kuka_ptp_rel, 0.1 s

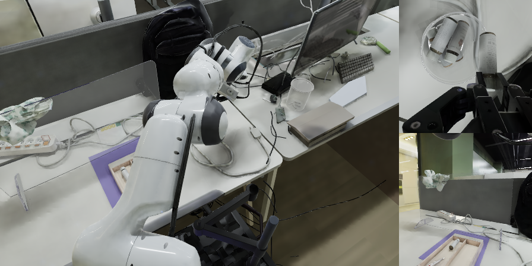R joints -43 62 -11 -53 35 111 -12, 580 -539 151, 28 24 -93, 73 58 37, 20. Camera -211 -25 981, 58 -33 -75, -50 -87 0

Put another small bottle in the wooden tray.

PTP_REL {A1 0.31, A2 -0.59, A3 -0.12, A4 -0.99, A5 -0.16, A6 0.21, A7 -0.26}
GRIP(0.2)
